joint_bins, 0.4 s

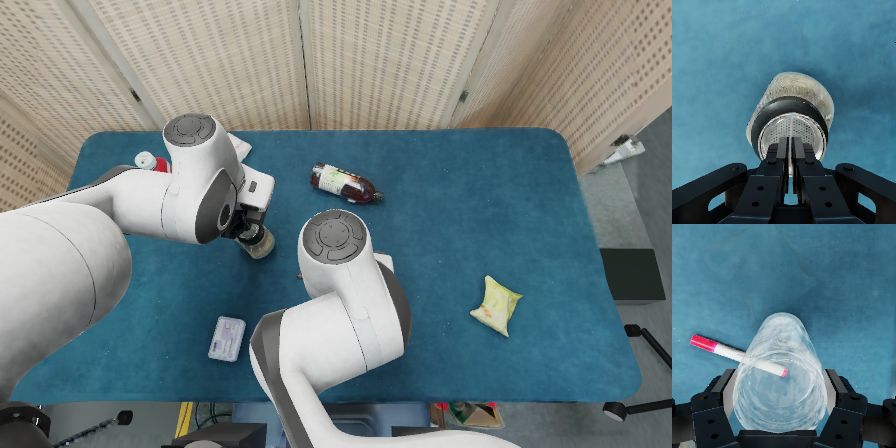R joints -1 -18 37 -152 17 136 68, 327 -11 180, -2 1 -100, -100 0 2, 58. L joints -4 6 -3 -136 1 142 48, 502 186 138, 0 1 -100, -98 19 0, 3. Camera 193 -20 870, 39 1 -92, 2 -100 0

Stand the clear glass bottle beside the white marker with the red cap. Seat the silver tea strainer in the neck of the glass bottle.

127 128 129 128 128 127 128 54 128 128 128 128 128 128 128 0
